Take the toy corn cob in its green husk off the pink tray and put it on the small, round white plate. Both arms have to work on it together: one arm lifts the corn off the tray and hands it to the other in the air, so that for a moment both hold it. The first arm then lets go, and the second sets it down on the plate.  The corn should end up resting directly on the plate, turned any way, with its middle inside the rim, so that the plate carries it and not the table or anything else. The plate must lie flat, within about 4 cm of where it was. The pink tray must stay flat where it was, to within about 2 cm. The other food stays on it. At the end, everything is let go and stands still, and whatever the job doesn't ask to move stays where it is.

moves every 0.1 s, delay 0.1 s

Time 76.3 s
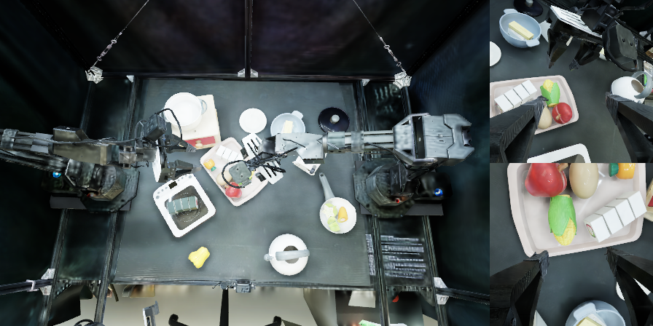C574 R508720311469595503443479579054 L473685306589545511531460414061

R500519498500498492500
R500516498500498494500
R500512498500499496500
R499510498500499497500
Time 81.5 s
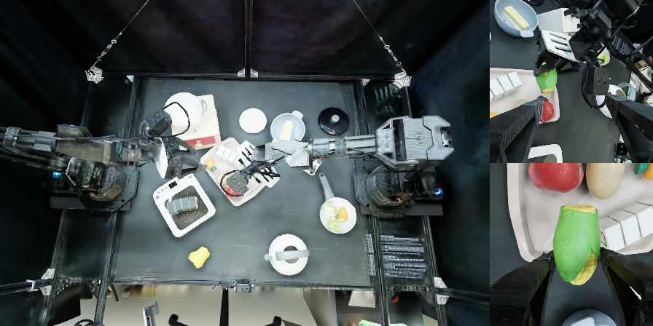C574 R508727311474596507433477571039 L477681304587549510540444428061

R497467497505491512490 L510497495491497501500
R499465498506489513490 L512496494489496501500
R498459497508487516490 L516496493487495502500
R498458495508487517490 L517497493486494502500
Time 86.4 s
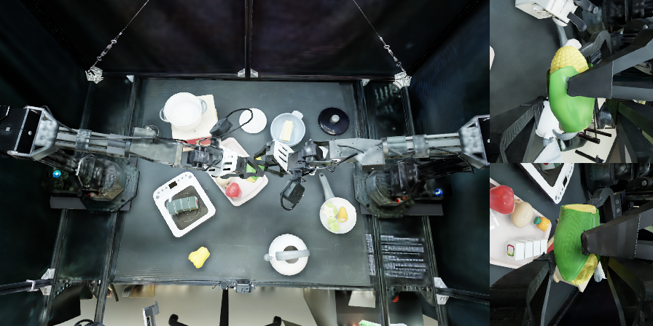C574 R508691305418557501443419515039 L511689297582557499556419482054

L500503500500500501470
L501501500500500500479
L501501500500500500480
L501501500500500500480
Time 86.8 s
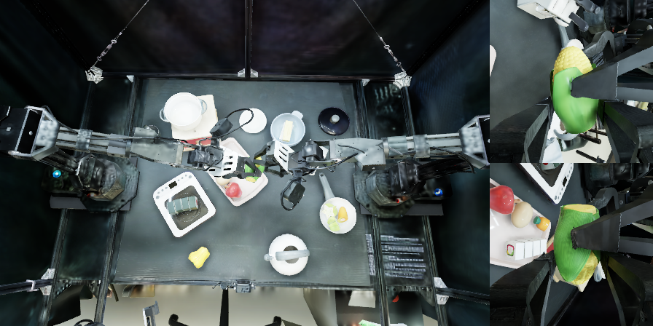C574 R508691305418557501443419515039 L511690297582557499556419482038

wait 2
R499501500501500500523
R499501500501500500523
R500500499500500500517
hold
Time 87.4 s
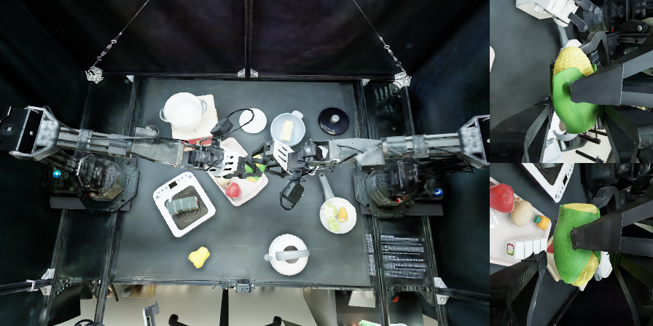C574 R508691305418558501443419515059 L512690297582557499556419482038

hold
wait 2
R513491499
R525484499
R525487499
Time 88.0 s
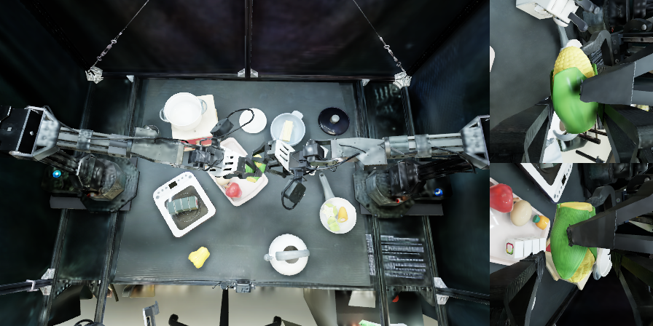C574 R509689305418557501444419516060 L512690297582557499556419482038

R530493499 L499501508501502503490
R536495499 L499502516502505505490
R541493499 L499501523501506506490
R531497499 L499501518499503504490
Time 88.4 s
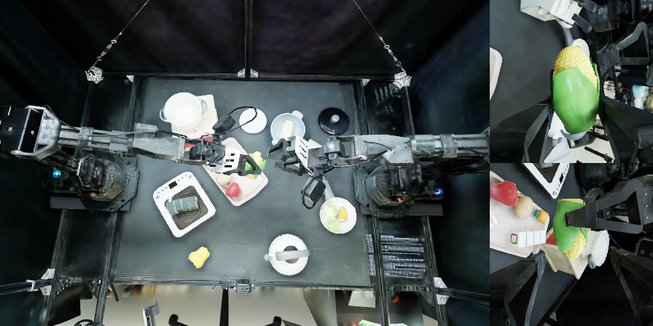C574 R520682305417556501445418516060 L511690301579561497558422476038

R530502499 L498503523499505506490
R534507499 L498504529501508508490
R536508498 L498505535502508509490
R530510498 L497507538502508509490
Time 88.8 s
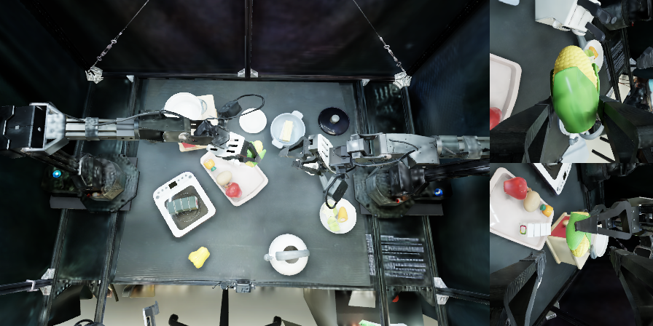C574 R531679305417555502446418516060 L511692310573568493563429469038

R524513498 L497510536502510509490
R521515498500500497500 L497510537502510509490
R514514499500500497500 L497512537502510510490
R507512499500500497500 L497514536502510510490
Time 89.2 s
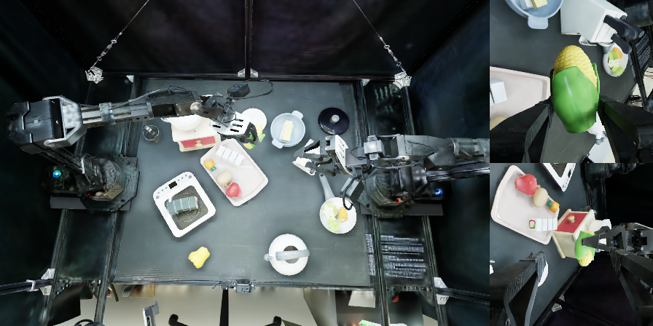C574 R539679304416555502446417516060 L509697324563577488567439458038

R503512499500500496500 L497514536502510509490
R502512500500500496500 L497508522501507506490
R501512500500499497500 L497510521501507506490
R501511500500500497500 L498514525503509507490
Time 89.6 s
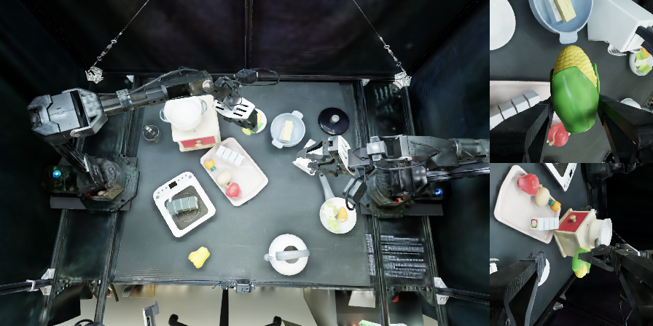C574 R540679304417555501446417516060 L508702336552584484568447449038

R500509501 L498517530503510509490
R500506501 L497520533503510509490
R500504500 L497522531503511510490
L497521527503510509490
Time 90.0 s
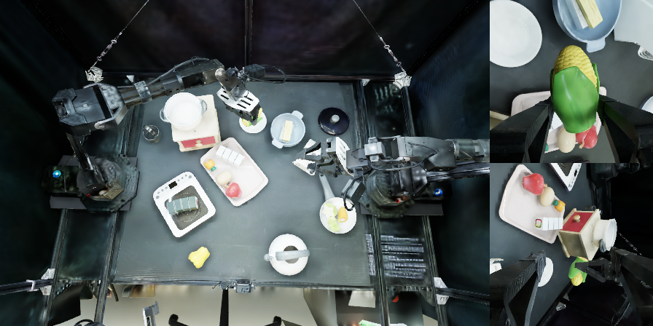C574 R540682304418557502444419516060 L507710347540590481567458439037

L498522524504511509490
L498525522504512510490
L499522518503510508490
L499520513503509507490
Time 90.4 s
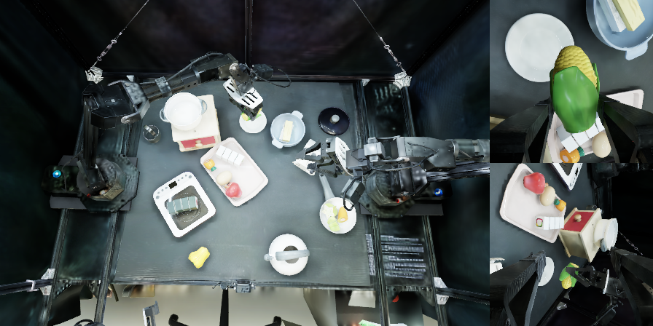C574 R540682304418557502444419516060 L506721356525595481562469428037

L499518509503508507490
L500515506503507506490
L501511503502506504490
L502506502501505502490
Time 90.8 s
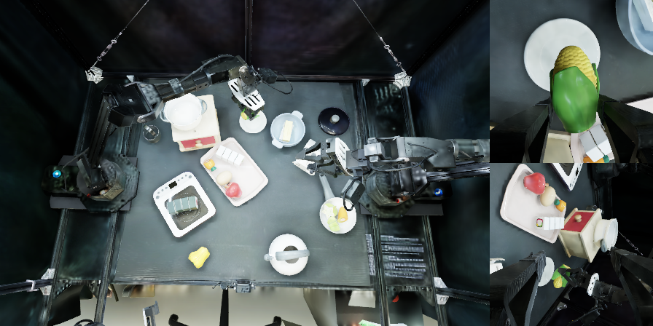C574 R540682304418557502444419516060 L505729360514597482558478422037

L502504499501504501490
L502501497
L503500496
L503501495
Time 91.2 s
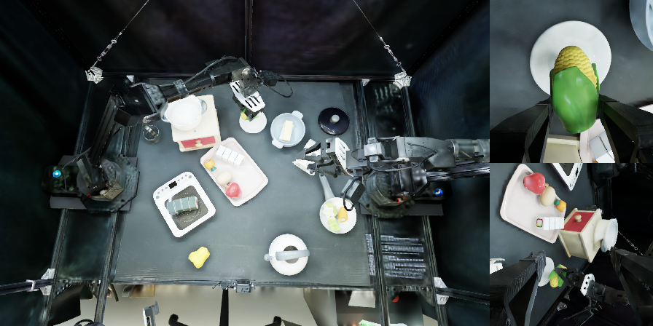C574 R540682304418557502444419516060 L505733362511598483556480420037

L503501495
L502502494
L501504494499501501490
L501501494
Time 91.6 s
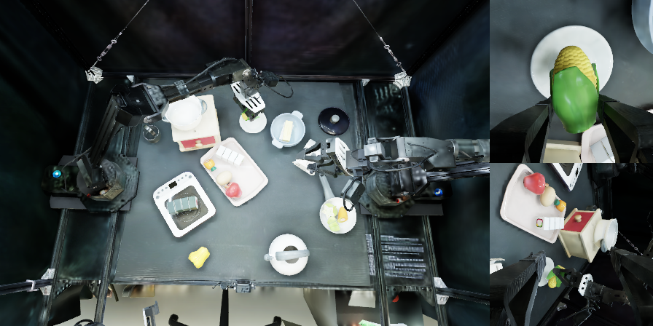C574 R540682304418557502444419516060 L505735362511598484556480420037

L501498493
L503494494
L504493494
L503493495
L503493495
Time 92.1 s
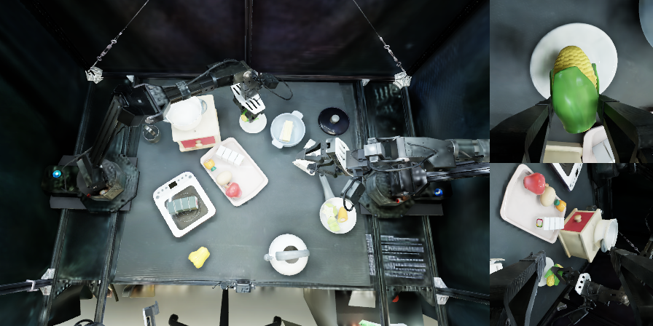C574 R540682304418557502444419516060 L505736361509598483556480420037

L503493496
L502494497
L501494499
L501494501
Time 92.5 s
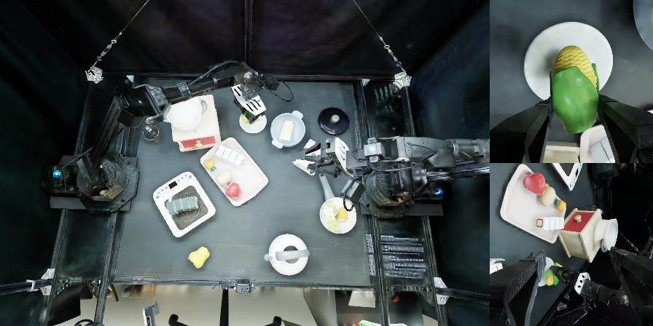C574 R540682304418557502444419516060 L505736360509598482555480419037

L501495500
L501496501
L501497501
L500498501
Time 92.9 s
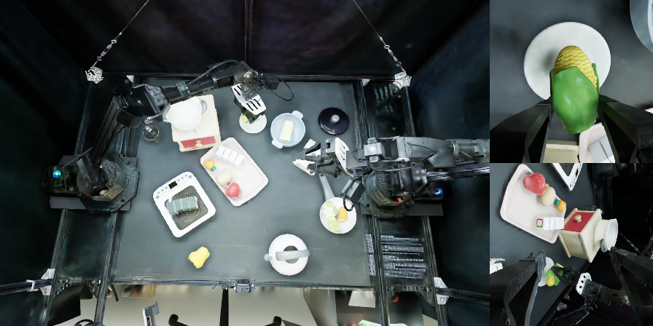C574 R540682304418557502444419516060 L505735360510598483555480419037

hold
hold
hold
hold
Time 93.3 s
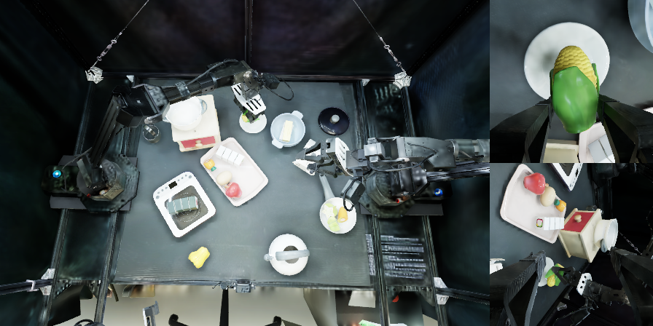C574 R540682304418557502444419516060 L505735360510598483555480419037

L501506500
L502512500
L502516499
L500520498
L498522497
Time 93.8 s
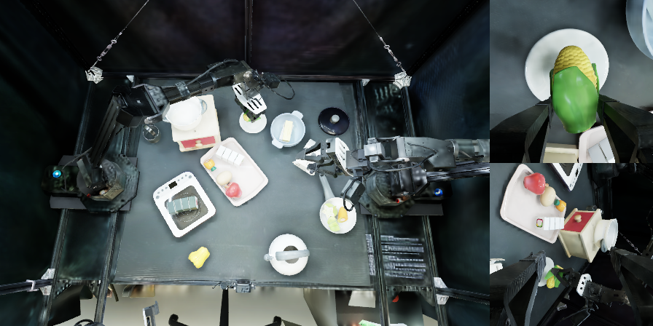C574 R540682304418557502444419516060 L507735361513598484555480419037

L497522496
L496519496499501502490
L496516496
L497513496499501502520
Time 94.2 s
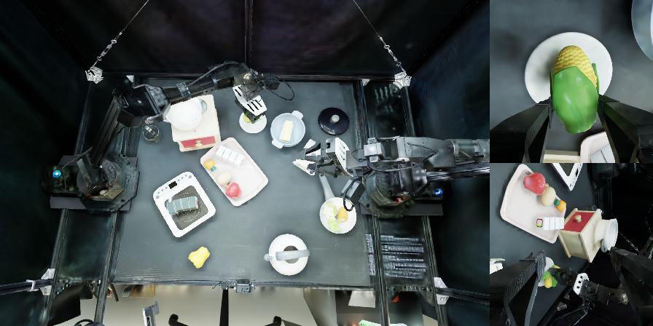C574 R540682304418557502444419516060 L507738361513598484556480419037

L497511496499501502520
L497511496499501503515
L498510497
L498508498
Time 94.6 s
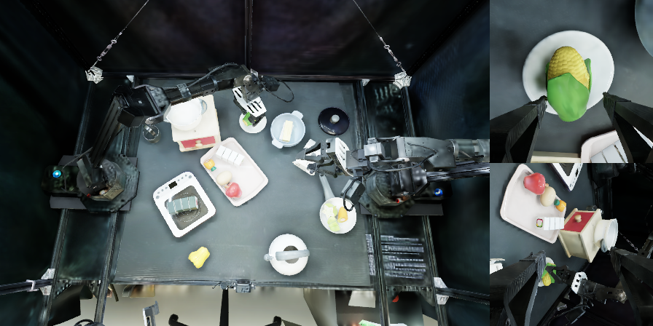C574 R540682304418557502444419516060 L506739360512598484555480419056

L499504500
hold
L499494501
L499488502
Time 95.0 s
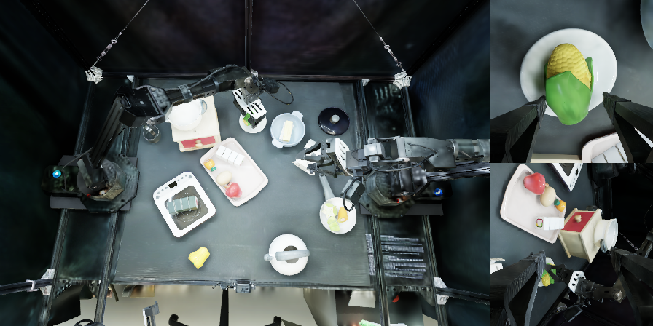C574 R540682304418557502444419516060 L506741360510598483555480419056

L500477503
L501467505
L501454506
L500443508501499497500
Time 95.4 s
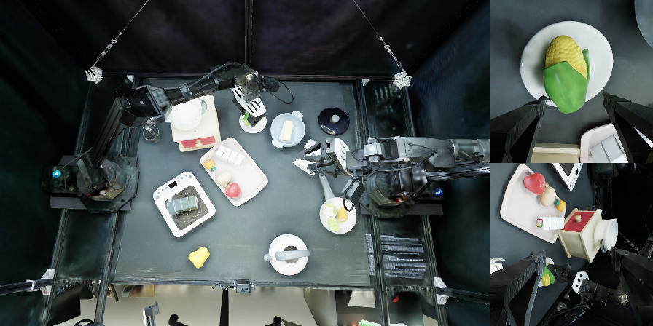C574 R540682304418557502444419516060 L505736360508598482555481418056

L500440508501499497500
L498442509501498497500
L498460508501498497500
L499475506501498497500
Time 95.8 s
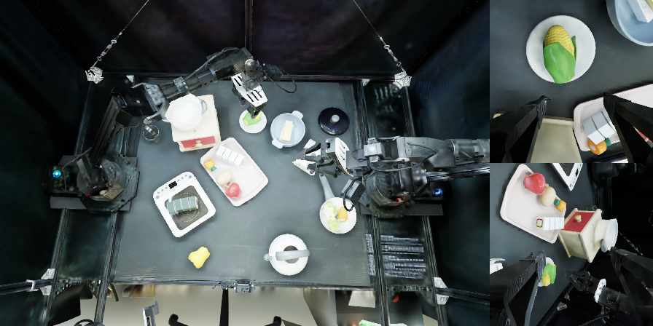C574 R540682304418557502444419516060 L505721361508598482554480418056

L500485504501498498500
L501486503501498498500
L501487503501498498500
L501489503501498498500
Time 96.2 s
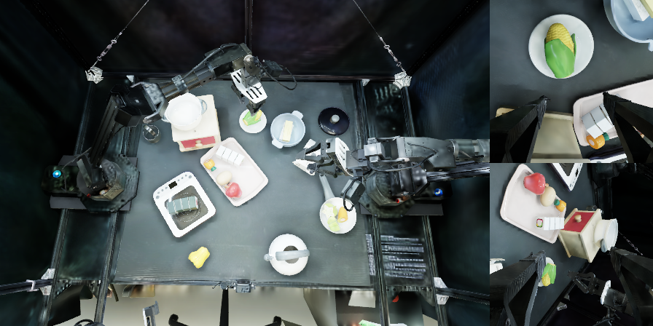C574 R540682304418557502444419516060 L505719361509598482554480418056

L501490503
L500494503
L500496502
L500498501
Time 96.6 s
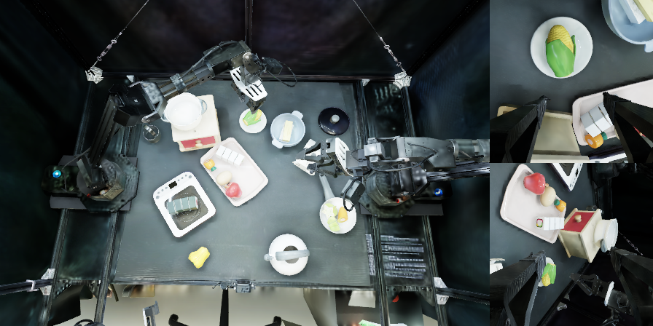C574 R540682304418557502444419516060 L505716362510598483555480419056

hold
hold
hold
hold
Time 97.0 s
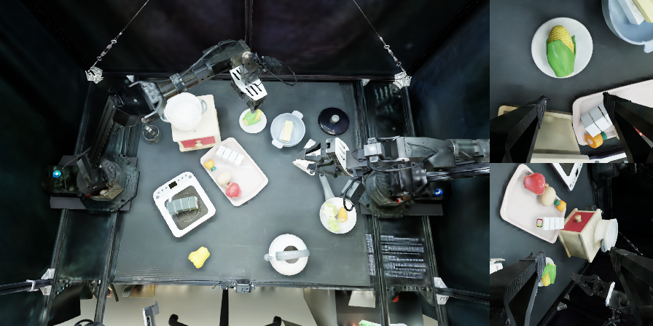C574 R540682304418557502444419516060 L505716362511598483555480419056

hold
hold
hold
hold
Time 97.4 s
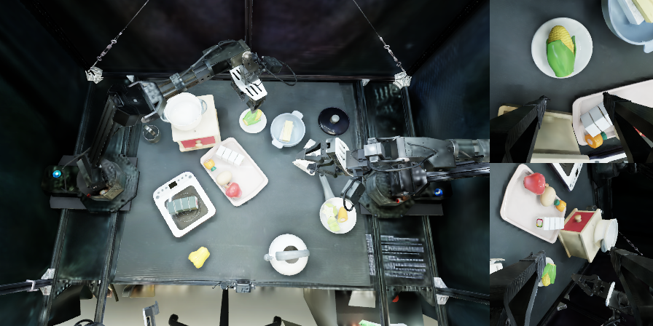C574 R540682304418557502444419516060 L505716362511598483555480419056

hold
hold
hold
hold
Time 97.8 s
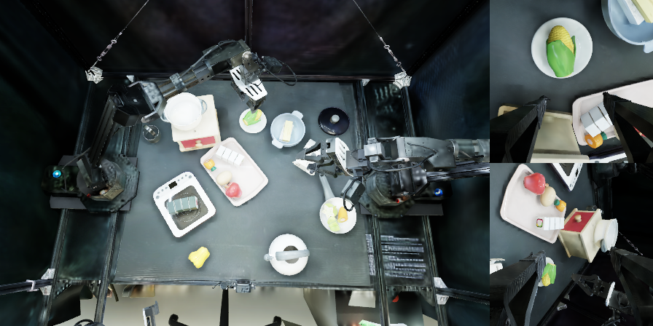C574 R540682304418557502444419516060 L505716362511598483555480419056

hold
hold
hold
hold
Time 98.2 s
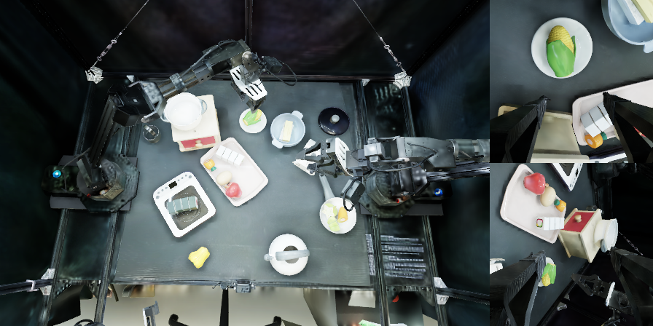C574 R540682304418557502444419516060 L505716362511598483555480419056

done
